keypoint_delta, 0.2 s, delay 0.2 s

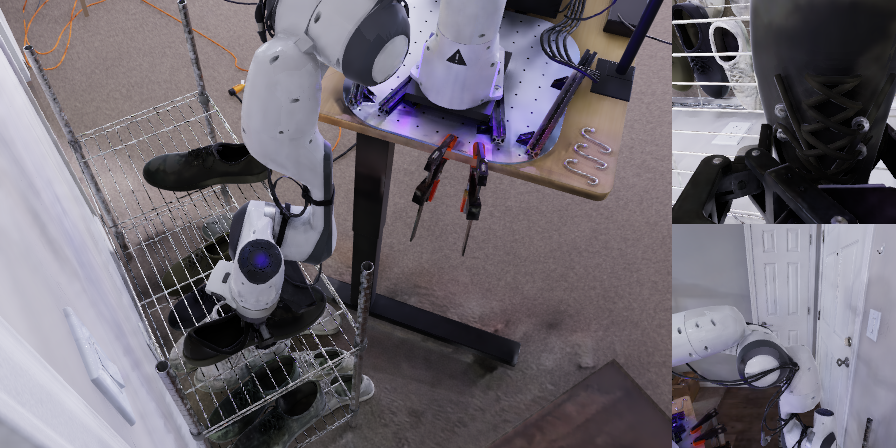R -177 1138 569, -17 97 18, 43 24 -87, 75. Camera 863, 0 81 58, 100 0 0

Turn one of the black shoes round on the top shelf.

R497506498494497511505504488
